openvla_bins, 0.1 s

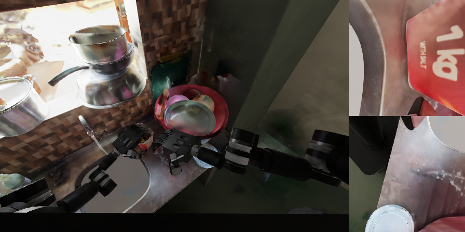R -6 225 707, -76 62 18, 2 -26 97, 112, tips -37 85 167, 53 202 220, 53 231 197, 53 250 165. L -177 186 942, 97 22 10, -6 65 -76, 46, tips -23 -99 157, -29 -144 159, -36 -165 136, -35 -183 108. Base. Camera 862, -1 -66 -75

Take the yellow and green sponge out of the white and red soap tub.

128 128 128 128 128 128 244 128 128 128 128 128 128 128 128 128 128 128 128 128 128 128 128 128 128 96 128 128 128 128 128 128 128 128 128 128 128 128 128 128 128
